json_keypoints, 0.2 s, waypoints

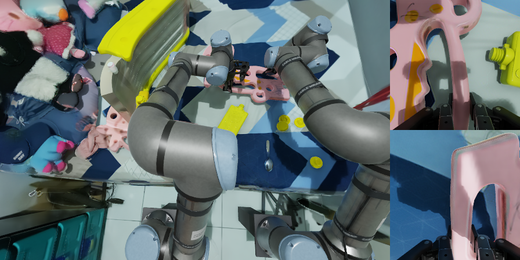R 802 -263 46, 8 28 -96, -96 29 0, 30. L 684 -70 43, -8 -29 -95, -97 25 1, 27. Camera 208 76 810, 30 4 -95, 5 -100 -3
{"right": {"points": [792.3, -296.8, 160.2, 826.1, -269.9, 45.5, 777.9, -255.4, 45.8]}, "left": {"points": [694.0, -35.5, 157.5, 661.4, -64.5, 43.3, 706.4, -76.3, 43.0]}}

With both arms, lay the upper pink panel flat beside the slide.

{"right": {"points": [793.1, -298.2, 141.0, 835.2, -273.7, 26.3, 770.4, -254.1, 26.6]}, "left": {"points": [694.2, -37.8, 137.4, 650.9, -64.1, 23.4, 716.8, -80.9, 22.5]}}
